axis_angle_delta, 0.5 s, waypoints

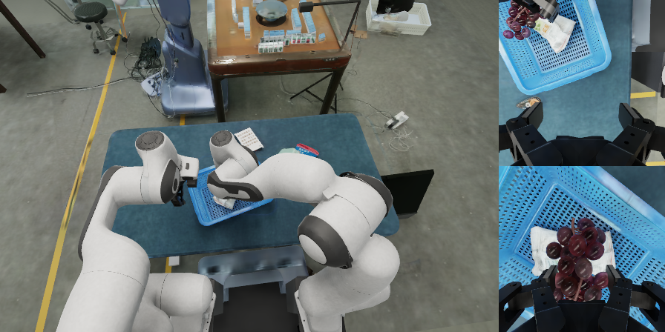R 427 92 167, 0 -1 -100, -82 57 0, 54. L 333 247 312, 2 0 -100, -100 0 -2, 85. Camera -32 4 1146, 48 0 -88, -2 -100 -2

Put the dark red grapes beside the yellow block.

right position: -0.5 -16.5 0.1; rotation: 0.89 0.39 -0.25 6.4; gripper: 1.4
left position: 7.0 -8.7 -13.3; rotation: 0.13 0.23 0.96 33.0
